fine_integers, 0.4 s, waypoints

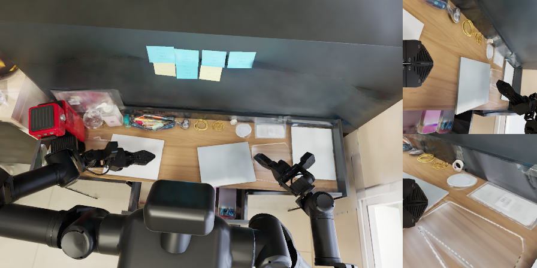R 356 -289 47, 56 53 -64, -46 -45 -77, 0. L 308 166 90, 27 -82 -50, -95 -31 0, 0. Camera 19 -48 1214, 34 1 -94, 8 -100 2
35615,-28934,4733,-21217,9054,-4277,0,30770,16551,8980,18654,-13555,10772,0

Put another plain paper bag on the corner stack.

35611,-28959,4280,-21214,9061,-4267,0,30767,16567,8969,18641,-13572,10776,0
